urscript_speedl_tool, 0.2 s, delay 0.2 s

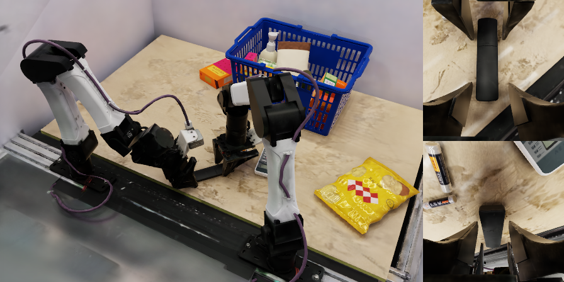R 36 929 903, 0 100 -2, 37 -2 -93, 54. L -56 923 862, 77 56 30, 37 -1 -93, 60. Camera 950, 0 68 74, 100 0 0

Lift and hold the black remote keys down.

speedl(in_tool([0.000, 0.000, 0.000, 0.00, 0.00, 0.00]), a=5) # right
rq_move(100) # right
speedl(in_tool([-0.001, 0.000, -0.002, 0.01, -0.04, 0.01]), a=5) # left
rq_move(82) # left
